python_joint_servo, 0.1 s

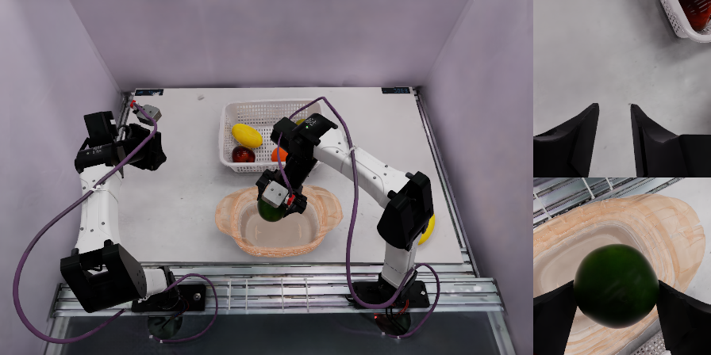R joints 43 107 103 -87 -49 -113, 184 15 199, -53 53 -66, 49 83 27, 74. L joints 15 75 70 -43 29 28, 339 327 215, 69 -32 -65, -42 -91 1, 35. Camera -172 19 959, 50 1 -86, -1 -100 -2
right.servo_j([0.751, 1.864, 1.792, -1.527, -0.856, -1.972])
right.gripper.move(0.074)
left.servo_j([0.267, 1.316, 1.225, -0.753, 0.509, 0.489])
left.gripper.move(0.035)

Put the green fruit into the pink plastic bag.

right.servo_j([0.762, 1.878, 1.782, -1.598, -0.908, -1.993])
right.gripper.move(0.034)
